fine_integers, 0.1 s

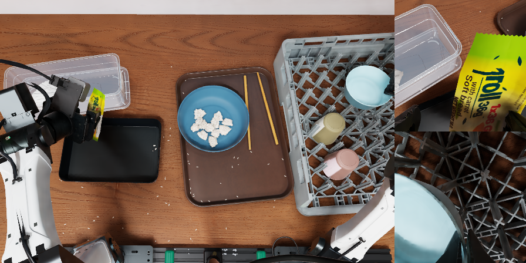R 412 -454 149, 25 10 -96, -25 -96 -16, 4. L 332 298 202, 63 -29 -72, -40 -92 1, 61. Camera 26 39 914, 34 0 -94, 0 -100 0
41248,-45390,14915,-29618,4043,-3519,423,33237,29848,20229,27108,-5611,10895,6116

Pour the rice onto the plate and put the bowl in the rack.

42043,-45386,15013,-29338,3887,-3848,0,33239,29848,20230,27108,-5622,10896,6158
